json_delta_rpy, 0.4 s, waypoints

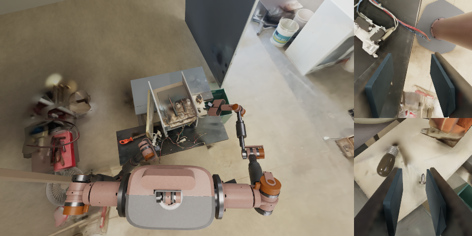R 652 -244 59, 34 61 -72, 88 -47 2, 20. L 256 149 136, 3 -8 -100, -90 -44 0, 34. Camera 18 -32 1353, 38 2 -92, 1 -100 -1

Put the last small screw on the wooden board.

{"right": {"position": {"x": -142.3, "y": -26.0, "z": 24.1}, "rotation": {"roll": -8.6, "pitch": -1.1, "yaw": 19.3}, "grip": 0.36}, "left": {"position": {"x": -0.1, "y": -0.1, "z": -0.2}, "rotation": {"roll": 0.0, "pitch": -0.1, "yaw": 0.0}, "grip": 0.43}}
